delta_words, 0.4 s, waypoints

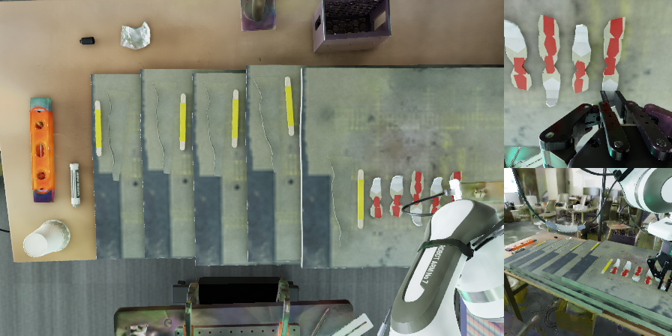R 439 923 -169, 0 100 0, 100 0 1, 16. Camera 1046, 1 100 -6, 100 -1 0

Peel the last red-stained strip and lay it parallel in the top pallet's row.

R up 30 tipaway 0 open 16
